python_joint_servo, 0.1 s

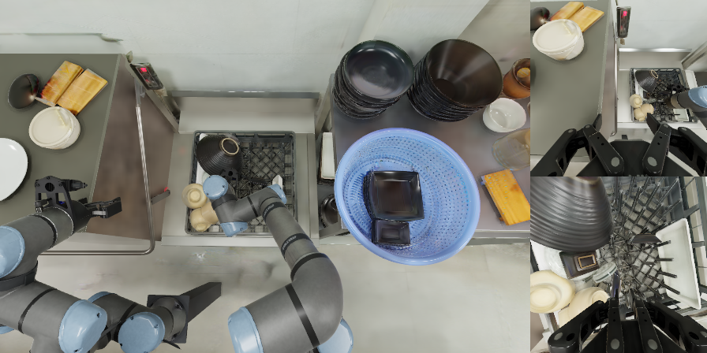R joints 116 -66 111 -136 -95 39, 451 58 163, 6 -6 -100, -22 -97 5, 24. L joints 72 -127 113 -102 -81 -17, 367 358 559, 47 2 -88, 2 -100 -1, 88. Camera 229 -89 1268, 29 1 -96, 2 -100 -1
right.servo_j([2.030, -1.150, 1.929, -2.372, -1.651, 0.673])
right.gripper.move(0.024)
left.servo_j([1.257, -2.225, 1.970, -1.775, -1.407, -0.299])
left.gripper.move(0.088)

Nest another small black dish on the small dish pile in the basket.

right.servo_j([2.059, -1.080, 1.906, -2.419, -1.676, 0.757])
